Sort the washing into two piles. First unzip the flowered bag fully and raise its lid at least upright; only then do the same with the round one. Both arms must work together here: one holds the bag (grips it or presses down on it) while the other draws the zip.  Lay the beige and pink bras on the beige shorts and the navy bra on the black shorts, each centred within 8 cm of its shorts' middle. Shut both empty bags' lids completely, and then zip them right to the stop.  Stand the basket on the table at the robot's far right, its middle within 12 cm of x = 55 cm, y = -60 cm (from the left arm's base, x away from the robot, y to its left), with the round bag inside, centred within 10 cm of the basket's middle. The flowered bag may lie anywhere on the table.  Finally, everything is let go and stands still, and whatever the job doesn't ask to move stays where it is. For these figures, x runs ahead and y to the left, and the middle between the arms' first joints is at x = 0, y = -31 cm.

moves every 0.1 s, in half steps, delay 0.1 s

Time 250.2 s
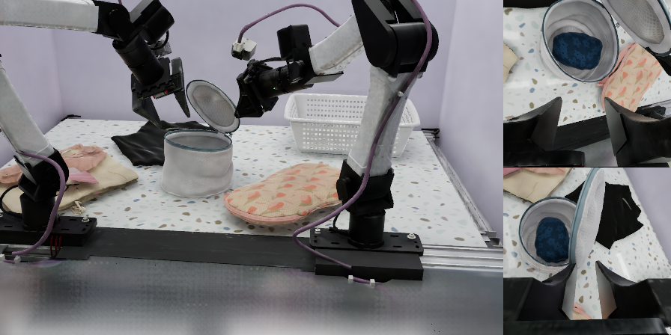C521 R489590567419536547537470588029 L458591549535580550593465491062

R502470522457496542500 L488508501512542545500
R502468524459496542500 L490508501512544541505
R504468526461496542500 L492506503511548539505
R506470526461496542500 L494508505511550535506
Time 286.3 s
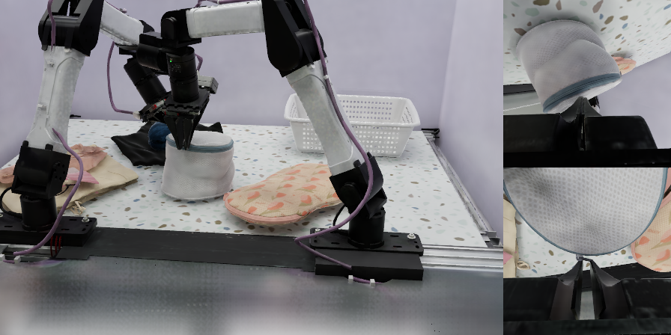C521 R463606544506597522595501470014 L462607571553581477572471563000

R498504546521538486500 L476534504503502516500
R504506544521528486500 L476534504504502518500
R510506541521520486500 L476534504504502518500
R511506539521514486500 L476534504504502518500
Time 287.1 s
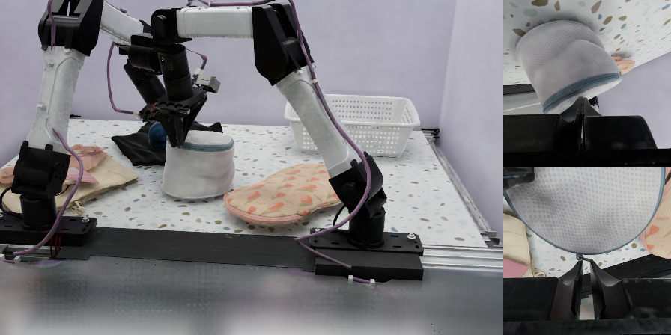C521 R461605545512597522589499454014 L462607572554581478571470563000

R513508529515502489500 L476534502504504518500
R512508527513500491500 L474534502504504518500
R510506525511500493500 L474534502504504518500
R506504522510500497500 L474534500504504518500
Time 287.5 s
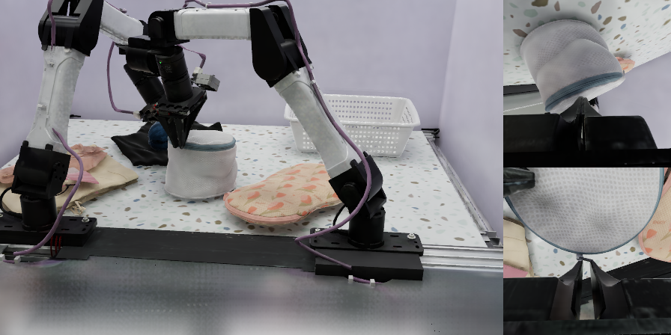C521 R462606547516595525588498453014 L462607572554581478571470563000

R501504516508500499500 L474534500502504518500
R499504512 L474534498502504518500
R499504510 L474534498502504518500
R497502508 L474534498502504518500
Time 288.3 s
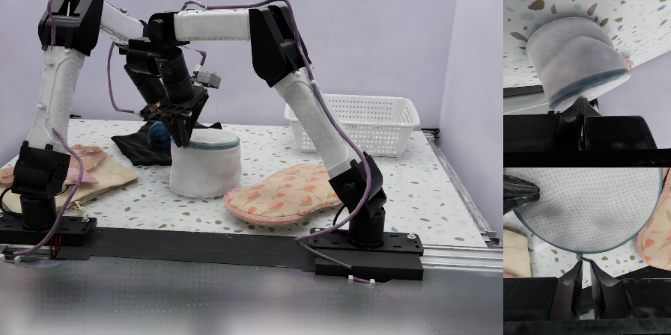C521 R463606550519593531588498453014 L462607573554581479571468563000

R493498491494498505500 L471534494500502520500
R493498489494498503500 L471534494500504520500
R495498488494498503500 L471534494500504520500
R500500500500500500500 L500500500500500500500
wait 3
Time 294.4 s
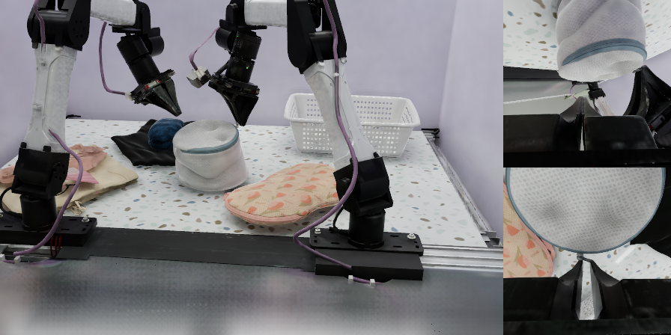C521 R490603574472595488448496586013 L458595565549584477574474562000

R489518467481492508490
R489524467481492508490
R489520465481494508490
R487514467481496508490
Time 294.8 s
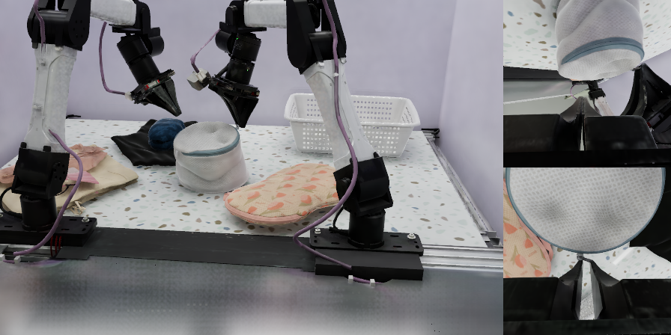C521 R490604574472595486445496583013 L458595565549584477574474562000

R489510469480498506490
R489510469480498506490
R489510469480498506490
R489510469482498506490
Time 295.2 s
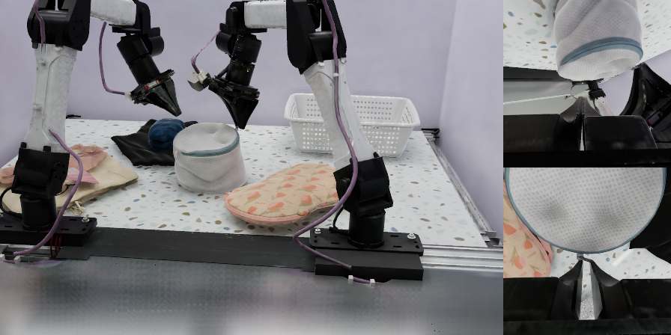C521 R490605573472595486445496583013 L458595565549584477574474562000

R491506471484498505490
R494502476486498503490
R496500480490498503490
R497496486494500503490
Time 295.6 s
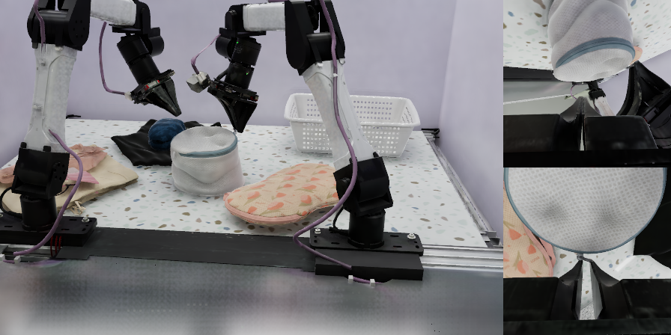C521 R489606571470593480444500583013 L458595565549584477574474562000

R497494494
R497494494
R500494496
R500494500
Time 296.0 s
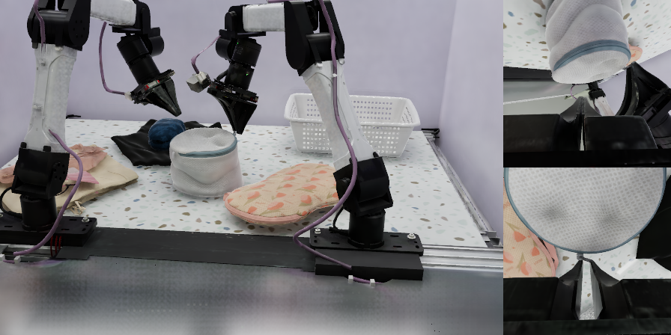C521 R489606570470593478444501583013 L458595565549584477574474562000

R500496504
R500496504
R500496504
R503496506
R503496506
R502496504
R500496504
R500496502
R502496502
R502496502 L504526498
R502496502 L510548497
R502496502 L512556497
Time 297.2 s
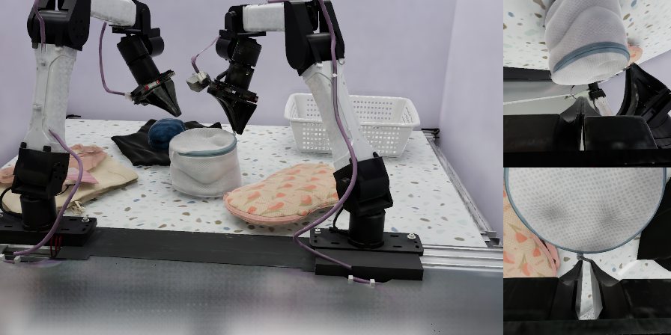C521 R488606569469592477444502583013 L458596565549584476574475562000

R502496502 L514552503
R502496502 L515542509
R500496500 L513538509
R500496500 L511532507
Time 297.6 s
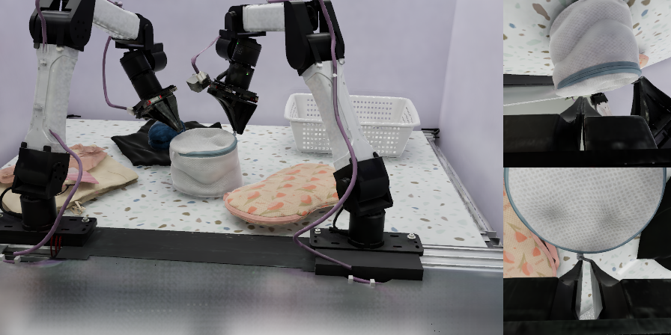C521 R489606570470593478444502583013 L459604563548584475574476563000

L508524505
L505520506
L501520506502502502500
L498522504502502504500
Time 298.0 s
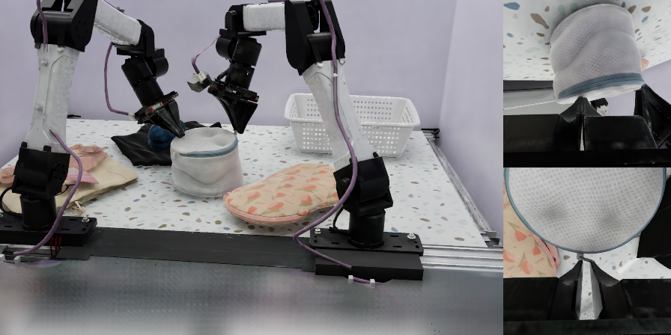C521 R489606570470593478444502583013 L460607564549584476574475563000

R496498498 L496526504503502506500
R496498498 L494526505503502508500
R496498498 L494526505503502508500
R496498498 L494524505503502506500
R496498498 L496524502503502506500
R496498498 L496524502503502506500
R496498498 L496524502503502506500
R496498498 L496524504503502506500
R496498498 L496522502503502506500
R496498500 L496522504503502506500
L496522504503502506500
L496522504503502506500
R496498498 L496522504503500506500
R496498498 L496522504503500506500
L496522502503502506500
R501498492500516502505 L490526503501502510505
R505498484500530500500 L484532503501502514500
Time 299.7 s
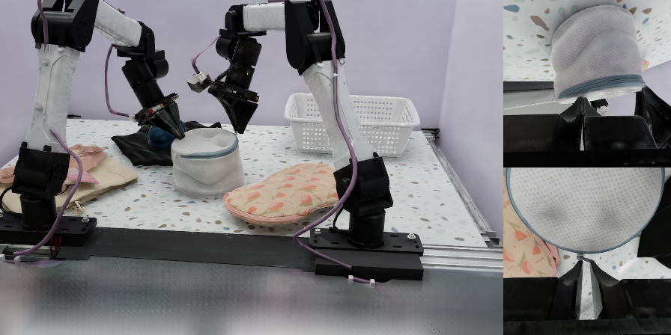C521 R489606570471593478444502583014 L460608564549584476574475563000

R508498475500546500500 L484532503501502514500
R510498477500554498500 L484530503501502514500
R508500479502558496500 L484530503501502514500
R508502481503560494500 L484530503501502514500
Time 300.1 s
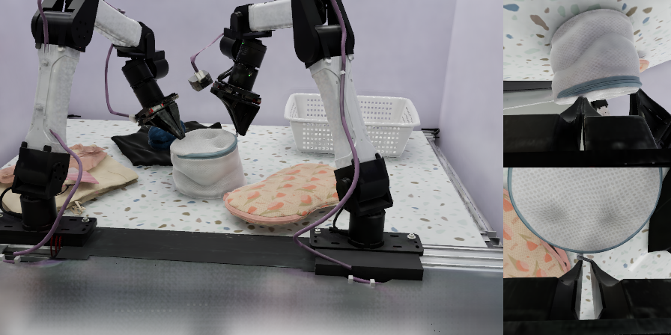C521 R490606566466592482457502590014 L460608564549584475574475563000

R508504481503562492500 L484532503501502514500
R509506485505564490500 L482532506503502514500
R509510487505566488500 L484532505503502514500
R509512489507566487500 L484532505503502514500
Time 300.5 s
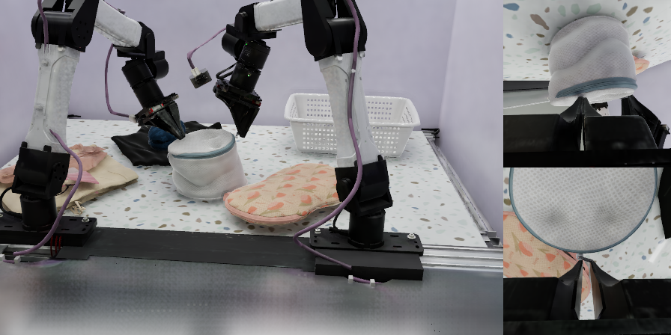C521 R490604560462592490483504599014 L460608564549584475574475563000

R509514489507568485500 L484532505503502514500
R507516491505570486500 L484530505503502514500
R507518489505570486500 L484530505503502514500
R505520490505572488500 L484530505503502514500
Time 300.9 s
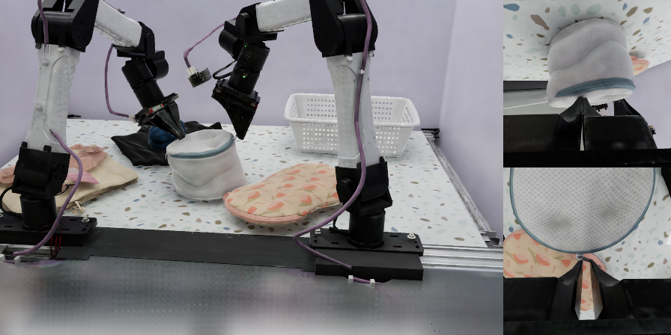C521 R490604555462593499508504600014 L460608564549584475574475563000

R503522490505572490500 L484530505503502514500
R503522490505574490500 L484530503503502514500
R501522492503574490500 L484530505503502514500
R499522492505574490500 L484532505503502514500
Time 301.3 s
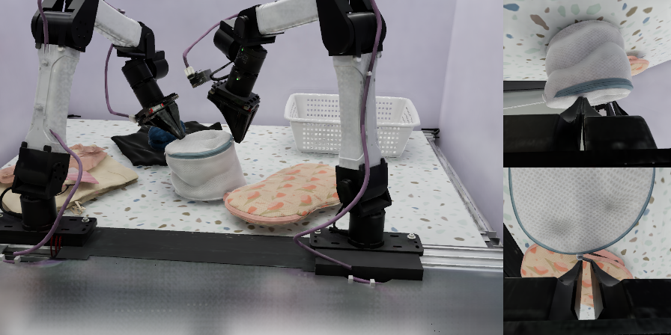C521 R489604550465593508534505594014 L460608564549584475574475563000

R495522494505576490500 L484532503503502514500
R494522495507576489500 L482532504501502514500
R492522497507576489500 L482532504501502514500
R490522499509576491500 L482532504501502516500
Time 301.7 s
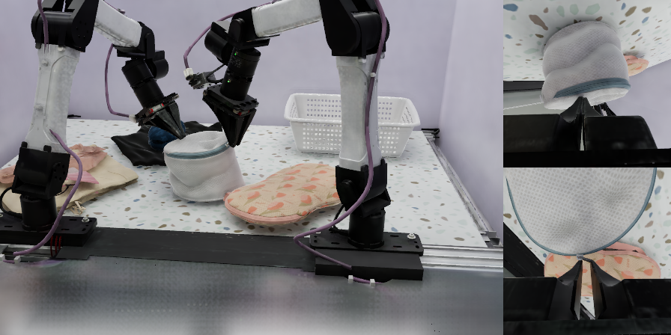C521 R487604546469594514555506583014 L460608564549583475574475563000

R488522503509576491500 L482532504501502516500
R486522505511576491505 L482532504501502516500
R485522509511576491500 L482532502501502516500
R481522510511578491500 L482532502501502516500
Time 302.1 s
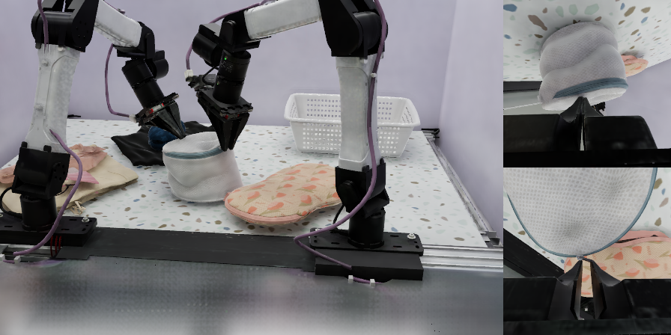C521 R484605541476595520575506566015 L460608564550583476574474563000

R479522514511578491500 L480532502501502516500
R475524514509576489500 L480532502501502516500
R472524519509576489500 L480532502501502516500
R470524521511576489500 L480532502501502516500
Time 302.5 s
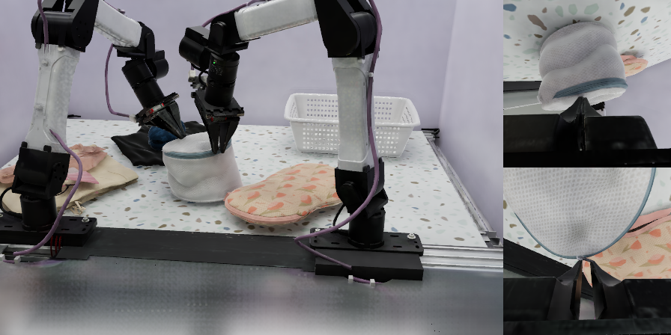C521 R479605538484596525592505539015 L460608564550583476573474563000

R468524525513576489500 L480532502501502516500
R468522529515574489500 L480532502501502516500
R467522535515574489500 L480532502501502516500
R467522539517574488500 L480532502501502516500
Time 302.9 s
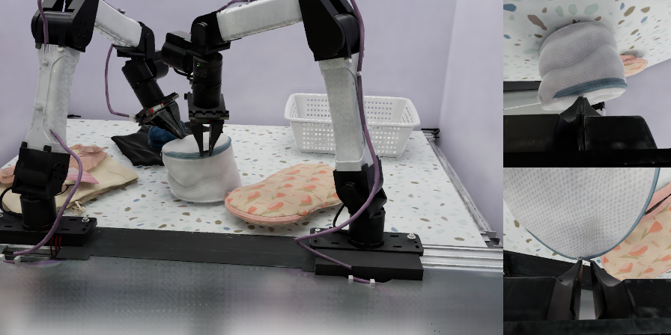C521 R474606535493597525599504512015 L460608564550583476573474563000

R468522543519574488500 L480532502501502516500
R468522547521572488500 L480532502501502516500
R472520553523568488500 L480532502501502516500
R479520554523562486500 L480532502501502516500
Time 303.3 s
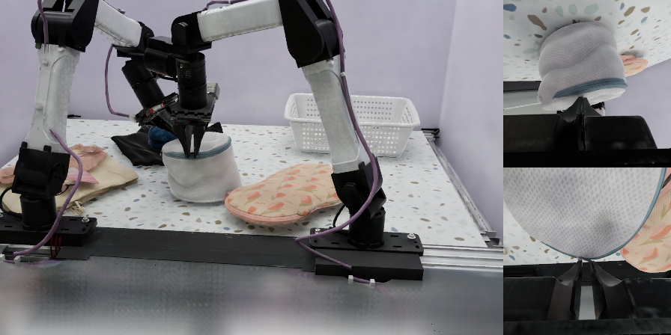C521 R468607535502598522599502483015 L460608564550583476573474563000

R485518556525552486500 L480532502501502516500
R495518553525538486500 L480532502501502516500
R501516554525534484500 L480532502501502516500
R501516554525532484500 L480532502501502516500
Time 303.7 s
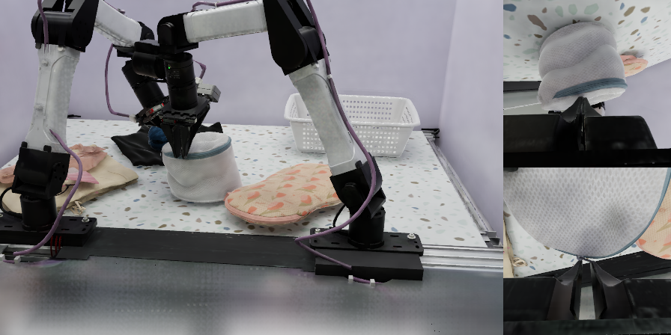C521 R463607535507598519594500465015 L460608564550583476573474563000

R499516554525534482500 L480532502501502516500
R499516554525534482500 L480532502501502516500
R505516554525528484500 L480532502501502516500
R510516549527520484500 L480532500501502516500
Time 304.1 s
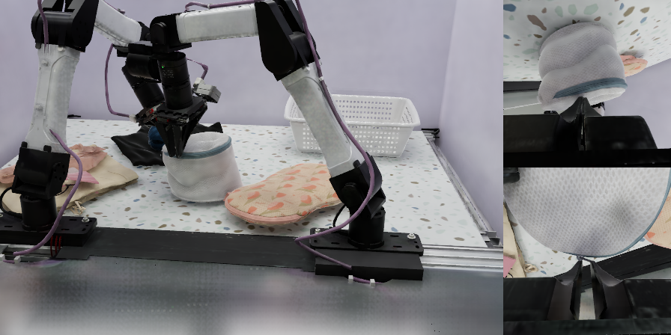C521 R461608537511598517587499452015 L460608564550583476573474563000

R514514547527512484500 L480532500501502516500
R516514547525508484500 L480532500501502516500
R516514547525508484500 L480532500501502516500
R516514549525506484500 L480532500501502516500
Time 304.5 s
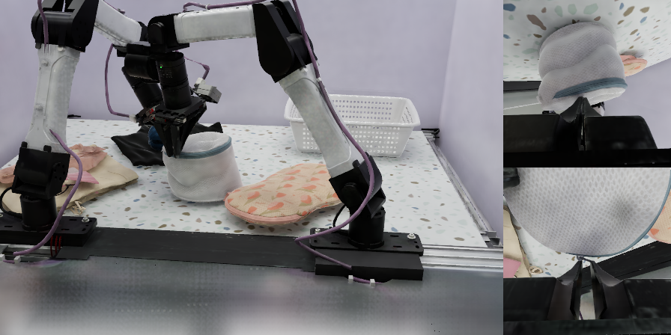C521 R460608537511598517585499448015 L460608564550583476573474563000

R516514545525504484500 L480532500501502516500
R518514543525502484500 L480532500501502516500
R520512540523500484500 L480532502501502516500
R517508537521498486500 L480532502501502516500
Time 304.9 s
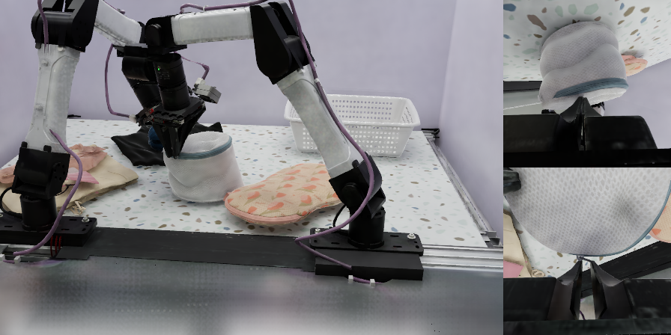C521 R460608538513597519584499446015 L460608564550583476573474563000

R515504533517498488500 L480532502501502516500
R512502527515498491500 L480530500501504516500
R510500523511498493500 L480530500501504516500
R507498515508498495500 L480530498501504516500
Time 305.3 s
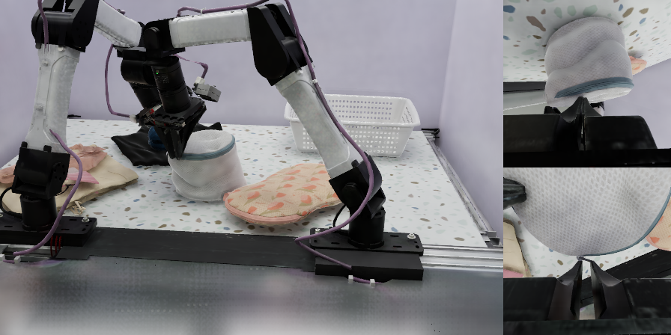C521 R461610541518595524584498446015 L460608565550583476573474563000

R503496510 L480530498501504516500
R501496506 L478530498499504516500
R500496504 L478530496499504516500
R500496502 L478530496499504516500
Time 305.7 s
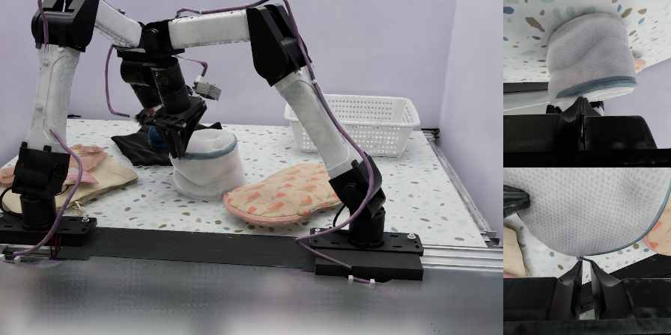C521 R462610542520594527584498446014 L461608565550583477573473563000

R500496502 L478530496499504516500
R498496500 L478530496499504516500
R498496500 L478530496499504516500
R498496500 L478530496499504516500
